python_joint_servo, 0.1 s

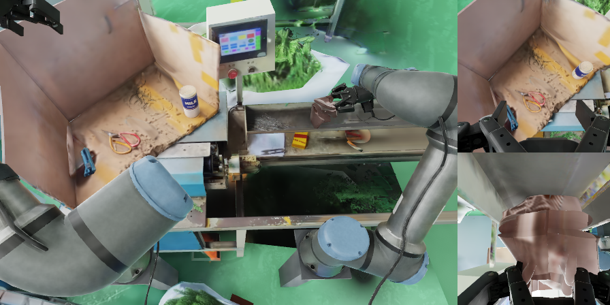R joints -110 -124 -90 -92 148 49, 559 -433 50, 0 90 -43, -100 0 1, 50. L joints -46 -66 -78 -105 69 40, 390 396 511, 48 -3 -87, -1 -100 2, 87. Camera -175 -26 860, 53 0 -85, -2 -100 -2
right.servo_j([-1.918, -2.164, -1.574, -1.597, 2.590, 0.857])
right.gripper.move(0.050)
left.servo_j([-0.794, -1.156, -1.356, -1.839, 1.212, 0.698])
left.gripper.move(0.087)

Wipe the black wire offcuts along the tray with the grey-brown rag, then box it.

right.servo_j([-1.897, -2.099, -1.630, -1.380, 2.429, 1.050])
right.gripper.move(0.011)
left.gripper.move(0.088)
